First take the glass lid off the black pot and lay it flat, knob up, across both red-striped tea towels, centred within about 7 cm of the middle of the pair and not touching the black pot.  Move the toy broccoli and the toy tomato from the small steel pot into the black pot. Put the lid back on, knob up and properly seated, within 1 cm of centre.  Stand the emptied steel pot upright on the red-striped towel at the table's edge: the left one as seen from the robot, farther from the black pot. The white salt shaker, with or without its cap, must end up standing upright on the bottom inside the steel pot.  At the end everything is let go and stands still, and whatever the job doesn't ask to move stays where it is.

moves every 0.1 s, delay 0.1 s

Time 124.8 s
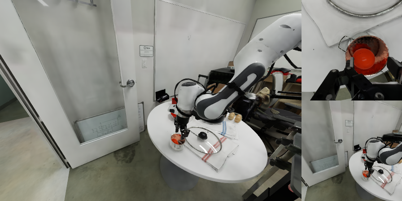C527 R548624363502600500525500403059e632485333

R489536504
R488536505
R487536505
R487532504
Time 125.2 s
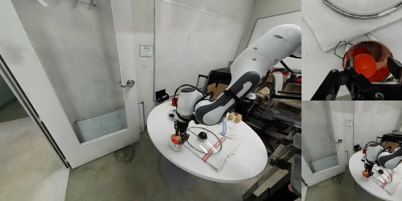C527 R548632363502600500524499403059e631490333

R488528503
R491525503
R491521503
R490515504
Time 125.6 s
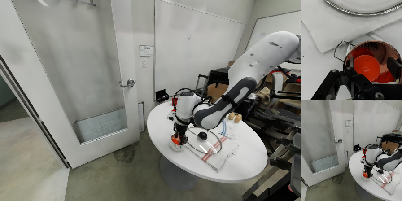C527 R547636362502600500525499403059e630494333

R490511505
R490510505
R491510504
R492509504500500501460
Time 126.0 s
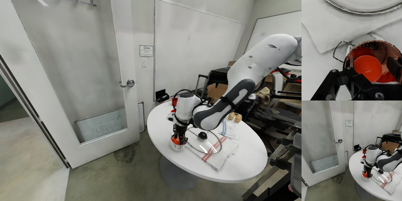C527 R547637362501600500524500403059e630496333

R493507503500500501460
R495503503500500501460
R498503500500499500460
R501503499499499500460
